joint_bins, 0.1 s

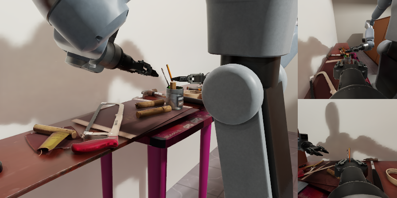R joints -73 30 -33 111 25 44 40, 332 -152 110, 93 37 -6, 35 -92 -17, 6. L joints 44 -35 13 -107 -31 1 52, 319 4 149, -3 -93 -37, -100 5 -5, 41. Camera -256 751 296, 60 -76 -24, -79 -62 0

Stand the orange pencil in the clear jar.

124 129 133 128 128 127 126 52 128 128 128 128 128 128 128 104
